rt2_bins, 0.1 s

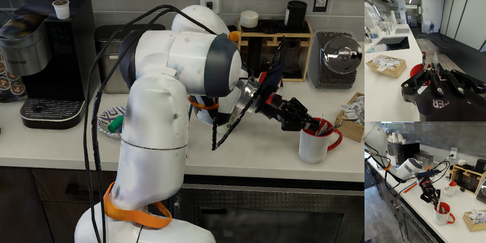R 519 -374 140, -22 -93 -29, -97 23 0, 13. Camera -465 -130 901, 78 10 -62, 11 -99 -2

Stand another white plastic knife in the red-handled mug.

0 128 128 128 128 128 128 163
